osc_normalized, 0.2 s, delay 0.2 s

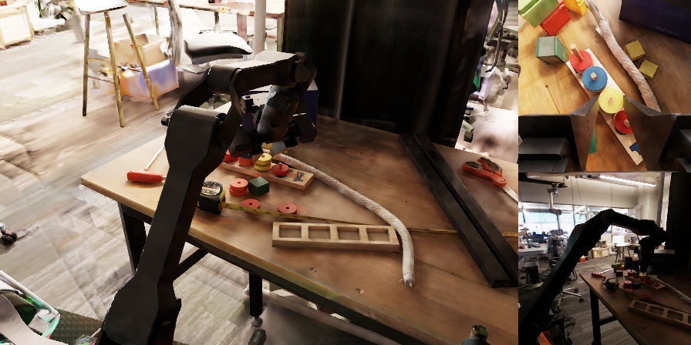R 510 72 43, 29 37 -88, 79 -61 0, 33. Camera -299 -334 519, 77 40 -50, 46 -89 0

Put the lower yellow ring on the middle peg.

[0.000, 0.000, 0.000, 0.000, 0.000, 0.000, 0.40]
